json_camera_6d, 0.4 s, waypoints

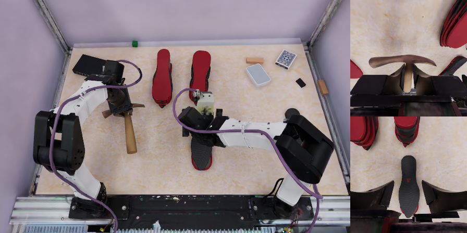R 95 38 993, 3 -29 96, 100 0 -3, 86. L -185 -15 1013, 9 19 98, 96 -29 -3, 23. Camera 956, -3 -49 -87
{"right": {"position": [0.095, 0.038, 0.993], "rotation": [-0.006, -0.957, -0.290, 1.000, 0.002, -0.029], "gripper": 0.086}, "left": {"position": [-0.185, -0.015, 1.013], "rotation": [-0.278, -0.938, 0.206, 0.957, -0.290, -0.028], "gripper": 0.023}}

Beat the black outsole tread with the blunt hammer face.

{"right": {"position": [0.095, 0.038, 0.993], "rotation": [-0.013, -0.957, -0.291, 0.999, -0.002, -0.038], "gripper": 0.087}, "left": {"position": [-0.194, 0.022, 1.022], "rotation": [-0.275, -0.905, 0.326, 0.959, -0.282, 0.026], "gripper": 0.000}}
